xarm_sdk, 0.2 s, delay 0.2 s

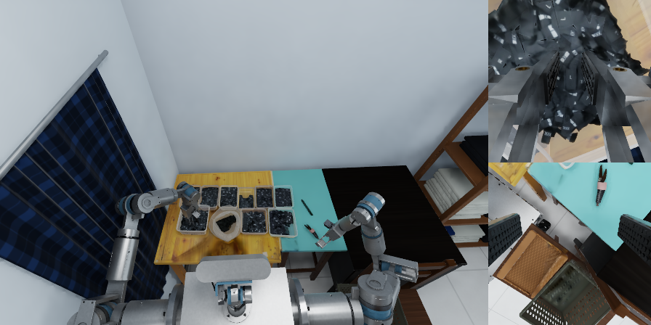R 343 -393 251, 23 7 -97, 62 -78 9, 92. L 552 251 40, 0 0 -100, -80 60 0, 23. Camera -129 -25 1336, 66 -1 -75, -4 -100 -1
right.set_servo_cartesian([342.7, -392.7, 250.8, 174.8, -12.7, 39.7])
right.set_gripper_position(839)
left.set_servo_cartesian([552.0, 250.5, 39.6, -179.8, -0.1, -126.6])
left.set_gripper_position(213)

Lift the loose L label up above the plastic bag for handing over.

right.set_servo_cartesian([342.7, -392.7, 250.8, 174.8, -12.8, 39.8])
left.set_servo_cartesian([553.5, 250.5, 35.6, -180.1, -0.2, -126.5])
left.set_gripper_position(44)
